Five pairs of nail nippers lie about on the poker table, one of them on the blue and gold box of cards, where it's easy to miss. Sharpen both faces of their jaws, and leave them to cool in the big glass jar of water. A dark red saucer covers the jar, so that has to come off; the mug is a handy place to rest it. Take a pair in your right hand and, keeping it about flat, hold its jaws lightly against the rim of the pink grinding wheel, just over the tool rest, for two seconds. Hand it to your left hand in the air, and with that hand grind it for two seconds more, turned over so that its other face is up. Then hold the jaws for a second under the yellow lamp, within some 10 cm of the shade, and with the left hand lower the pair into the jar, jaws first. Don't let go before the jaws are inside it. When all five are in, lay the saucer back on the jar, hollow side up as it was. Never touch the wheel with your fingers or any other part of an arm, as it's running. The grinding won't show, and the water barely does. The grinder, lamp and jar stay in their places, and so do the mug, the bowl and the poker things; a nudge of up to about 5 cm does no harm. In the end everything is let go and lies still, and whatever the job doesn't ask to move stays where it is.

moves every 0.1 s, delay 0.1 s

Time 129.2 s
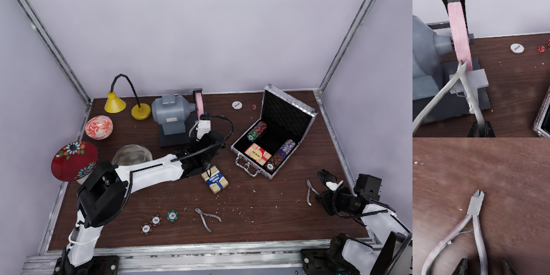C556 R601719330477583551591500541034 L494686381507545589600501491008

L502505500
L502505500
L502505500
L502505500
L502504500
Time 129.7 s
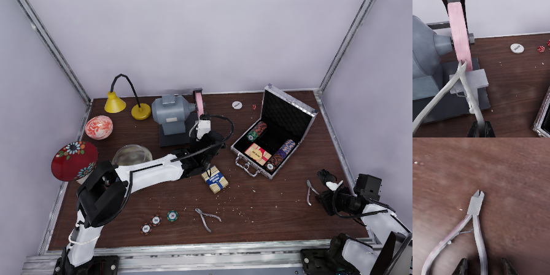C556 R601719330477583551591500541034 L494686381507545589600501491008

L502504500
L502504500
L502505499
L500507499
L499508499498501502493
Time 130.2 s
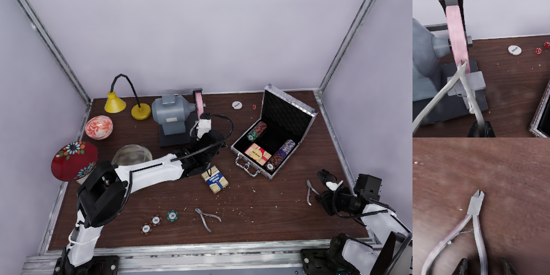C556 R601719330477583551591500541034 L495685381509545589600499491008

L499508499498501502493
L499508499498501502493
L499508499498501502493
L499507499498501502493
L499507499498501502493
